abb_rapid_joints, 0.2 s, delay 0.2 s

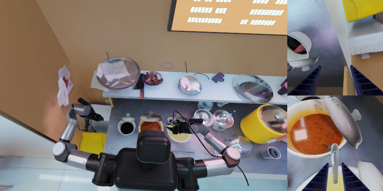R joints -28 -84 37 -114 -112 36 -151, 372 -180 146, 29 70 -65, 95 -29 11, 28. L joints -23 81 -2 -94 92 88 -86, 378 398 199, 12 -20 -97, 30 94 -16, 63. Camera -96 19 1336, 54 2 -84, 5 -100 1
T_ROB_R: MoveAbsJ [-28.1,-84.0,37.4,-113.6,-112.1,36.4,-150.9], vmax, fine, tool0;
T_ROB_R: g_MoveTo 28.3;
T_ROB_L: MoveAbsJ [-23.3,80.6,-2.4,-94.1,92.2,88.2,-86.4], vmax, fine, tool0;
T_ROB_L: g_MoveTo 63.3;

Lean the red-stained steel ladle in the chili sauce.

T_ROB_R: MoveAbsJ [-27.9,-89.5,36.2,-117.0,-113.8,36.3,-143.8], vmax, fine, tool0;
T_ROB_R: g_MoveTo 28.9;
T_ROB_L: g_MoveTo 64.0;
